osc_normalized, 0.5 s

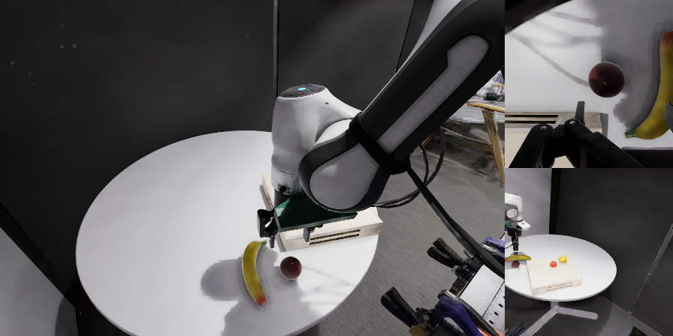R 479 258 122, -1 3 -100, 42 91 2, 78. Camera 220 526 585, 68 -46 -57, -59 -81 -4

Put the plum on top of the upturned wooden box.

[0.002, -0.001, -0.041, 0.002, -0.008, 0.000, -0.77]
